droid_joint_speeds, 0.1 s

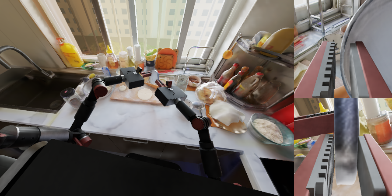R joints 116 -105 -107 -88 36 34 -16, 549 43 247, 75 66 0, 62 -71 -34, 13. L joints -109 -87 118 -116 -30 52 12, 609 113 249, 65 -74 -18, -75 -66 -1, 8. Torso joints 520. Base. Head 12 50. Camera 109 13 625, 63 14 -76, 21 -98 -1

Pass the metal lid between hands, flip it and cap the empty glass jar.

[0.00, 0.00, 0.00, 0.00, 0.00, 0.00, 0.00, 0.89, 0.00, -0.01, 0.00, 0.00, 0.00, 0.00, 0.00, 0.75, 0.000, 0.000, 0.000, 0.00, 0.00, 0.00]
